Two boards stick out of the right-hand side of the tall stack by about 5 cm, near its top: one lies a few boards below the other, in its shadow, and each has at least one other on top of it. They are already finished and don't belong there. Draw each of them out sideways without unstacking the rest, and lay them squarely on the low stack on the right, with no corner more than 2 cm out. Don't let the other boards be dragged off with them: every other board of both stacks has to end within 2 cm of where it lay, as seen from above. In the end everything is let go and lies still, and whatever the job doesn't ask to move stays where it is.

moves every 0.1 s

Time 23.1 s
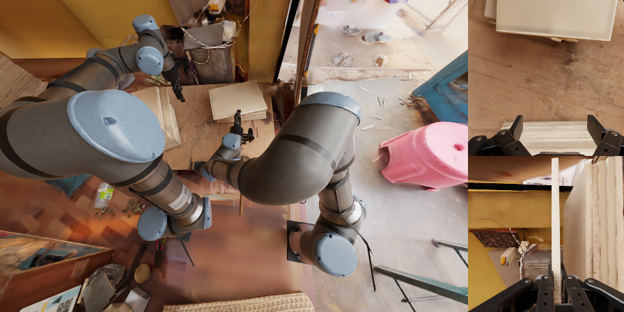C566 R498662394512500599500600500012 L422638399500600500531500405087

R503503499500504500490
R503503499500504500490
R503504498500504500490
R503504498500503500490
R502503498500503500490
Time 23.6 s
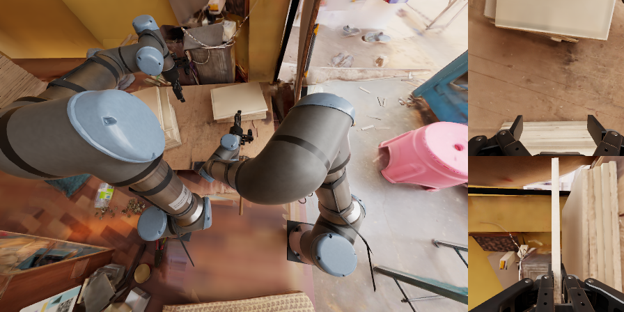C566 R499663393515500599500600500012 L422638399500600500531500405087

R502503499500503500490
R502502499
R501502499
hold
hold
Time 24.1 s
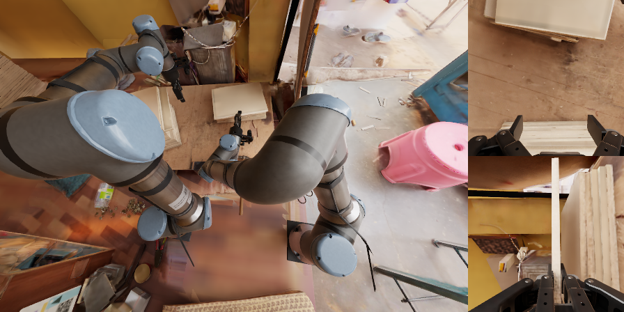C566 R499664393518500598500600500012 L422638399500600500531500405087

hold
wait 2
R500505499500505500490
R499510497500510500490
R498510498500509500516
R499508498500507500516
